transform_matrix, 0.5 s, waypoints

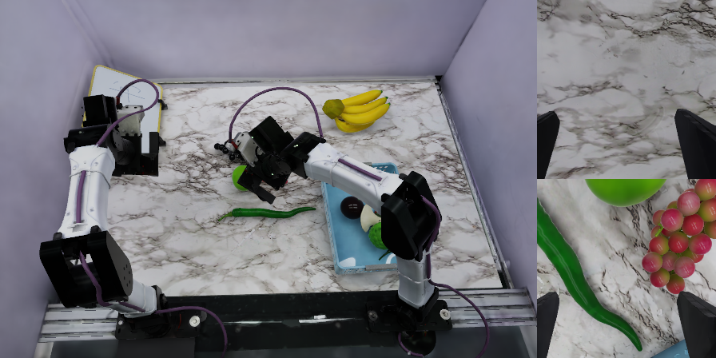R 327 29 107, 30 38 -88, 87 -49 9, 89. L 333 355 173, 46 -2 -89, -3 -100 1, 89. Camera -145 47 964, 49 -2 -87, -3 -100 0
right matrix: 0.394 0.870 0.296 0.327 0.789 -0.485 0.377 0.029 0.471 0.085 -0.878 0.107; gripper: 0.089
left matrix: 0.890 -0.029 0.455 0.333 -0.022 -1.000 -0.020 0.355 0.455 0.008 -0.890 0.173; gripper: 0.089

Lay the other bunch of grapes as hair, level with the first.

right matrix: 0.470 0.710 0.524 0.376 0.633 -0.685 0.360 0.023 0.615 0.162 -0.772 0.110
left matrix: 0.892 -0.039 0.450 0.333 -0.033 -0.999 -0.021 0.355 0.451 0.004 -0.893 0.173
